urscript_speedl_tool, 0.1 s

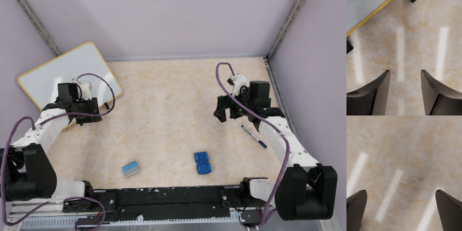R 201 728 446, -43 62 66, 89 15 44, 95. L -360 779 438, 7 84 54, 99 -11 4, 41. Camera 874, -2 87 50, 100 2 0

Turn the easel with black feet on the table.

speedl(in_tool([0.000, 0.000, 0.000, 0.00, 0.00, 0.00]), a=5) # right
rq_move(0) # right
speedl(in_tool([0.006, -0.131, 0.036, 0.67, -0.09, -0.72]), a=5) # left
rq_move(147) # left
